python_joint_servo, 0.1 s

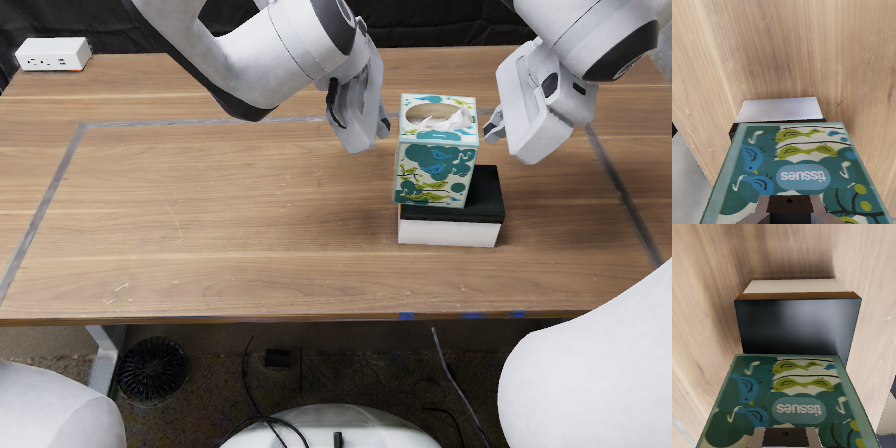R joints -5 7 -3 -138 47 133 97, 483 -250 187, 7 53 -85, -99 11 -1, 0. L joints -14 20 -16 -121 -44 144 -30, 499 -90 190, -8 -52 -85, 99 -15 0, 0. Camera -127 -16 695, 66 0 -76, -2 -100 -2
right.servo_j([-0.089, 0.115, -0.048, -2.403, 0.822, 2.320, 1.695])
right.gripper.move(0.000)
left.servo_j([-0.238, 0.347, -0.285, -2.114, -0.767, 2.505, -0.521])
left.gripper.move(0.000)

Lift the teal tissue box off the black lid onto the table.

right.servo_j([-0.061, 0.109, -0.022, -2.417, 0.841, 2.354, 1.737])
left.servo_j([-0.272, 0.372, -0.287, -2.084, -0.756, 2.527, -0.574])
